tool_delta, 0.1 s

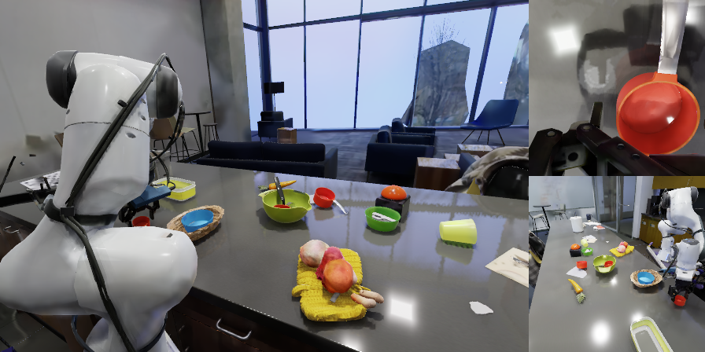R -510 475 889, -17 98 14, -63 0 -77, 84. Camera 504, -2 33 95, 100 6 0

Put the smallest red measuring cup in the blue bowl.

R500500500500500500496
